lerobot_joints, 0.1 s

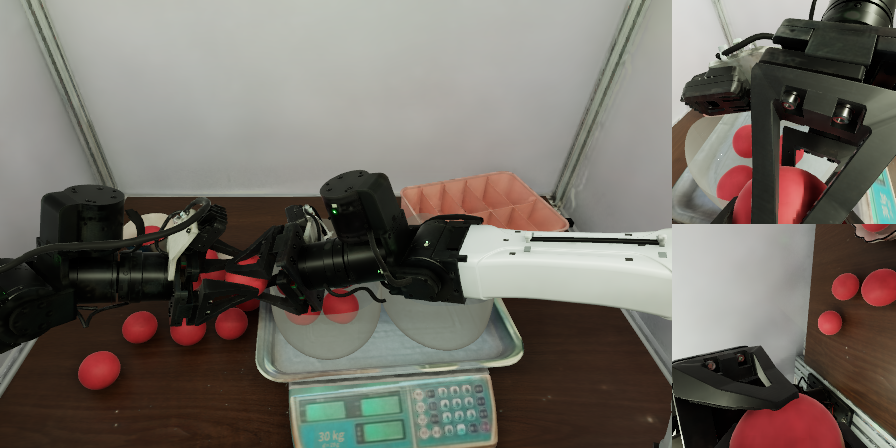R joints 63 107 87 -3 -17 76, 216 124 257, 15 92 -36, 7 -37 -93, 52. L joints -37 59 45 -8 32 20, 216 126 260, 31 -90 -31, -95 -28 -13, 53. Camera -162 14 657, 77 -1 -64, -1 -100 0
{"right_j1.pos": 62.9, "right_j2.pos": 106.6, "right_j3.pos": 87.3, "right_j4.pos": -2.7, "right_j5.pos": -16.8, "right_j6.pos": 76.1, "right_grip.pos": 55, "left_j1.pos": -37.0, "left_j2.pos": 58.6, "left_j3.pos": 45.0, "left_j4.pos": -8.2, "left_j5.pos": 31.9, "left_j6.pos": 20.3, "left_grip.pos": 56}

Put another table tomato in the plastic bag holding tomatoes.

{"right_j1.pos": 62.9, "right_j2.pos": 106.6, "right_j3.pos": 87.4, "right_j4.pos": -2.7, "right_j5.pos": -16.8, "right_j6.pos": 76.1, "right_grip.pos": 49, "left_j1.pos": -36.9, "left_j2.pos": 58.6, "left_j3.pos": 45.0, "left_j4.pos": -8.2, "left_j5.pos": 32.0, "left_j6.pos": 20.4, "left_grip.pos": 54}
